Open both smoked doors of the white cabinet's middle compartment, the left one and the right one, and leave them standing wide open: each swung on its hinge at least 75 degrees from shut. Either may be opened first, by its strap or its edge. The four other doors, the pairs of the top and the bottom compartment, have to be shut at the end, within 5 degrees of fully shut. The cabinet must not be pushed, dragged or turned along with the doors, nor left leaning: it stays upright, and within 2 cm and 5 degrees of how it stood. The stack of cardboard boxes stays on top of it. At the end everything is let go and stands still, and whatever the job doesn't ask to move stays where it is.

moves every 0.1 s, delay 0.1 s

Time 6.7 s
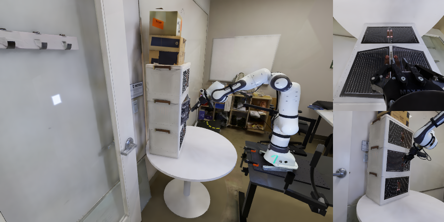C521 R557625574438576519472500404032e695544512

R496500502
R498499500
R499500500499500499468
R499500501499500499468
R499500501500499500471
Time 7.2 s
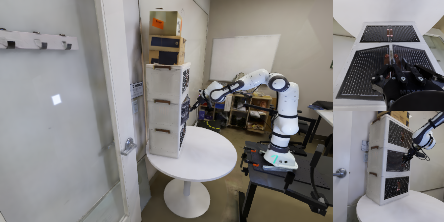C521 R555625575439577518472500404025e693545512

R500501500500499500480
R506501495500503500480
R513501490500506500480
R522501481500510500490
R525501477500511500490
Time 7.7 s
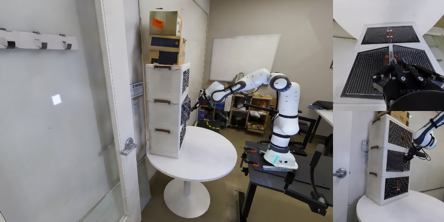C521 R560625572440577522465500406020e697544510

R524501474500513500490
R522500473501512500490
R519500471501512500490
R518500470501512500490
R514500470500512500490
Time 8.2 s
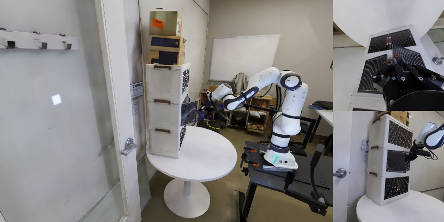C521 R571625558447577536444500417020e708540505

R512499470500512500490
R509499469500512500490
R508499467501512500490
R505499467501512500490
R503499469501511500490
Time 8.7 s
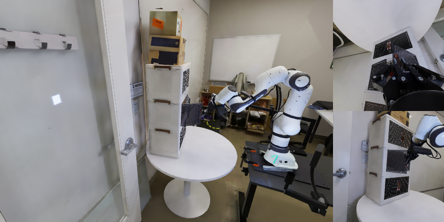C521 R575625544455577546429500430020e714539501

R501499480500506499490
R499499484500505500490
R498499485500505500490
R498499482500506500490
R498499485500504500490
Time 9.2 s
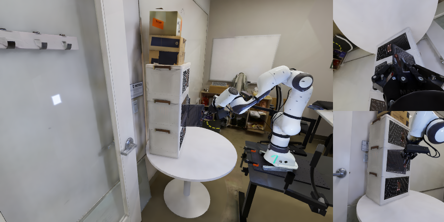C521 R575625532462577552419500441020e713539498

R499499492
R498499492500502500490
R498499491500503500490
R498499490500503500490
R498499491500502500490
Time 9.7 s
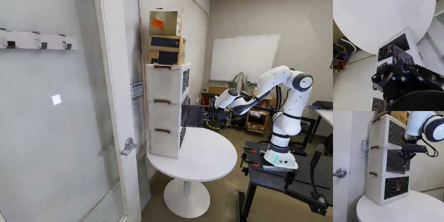C521 R575625529465577554416500446020e711539498

R498499492500502500490
R498499492
R499499494
R499499497
R499499498
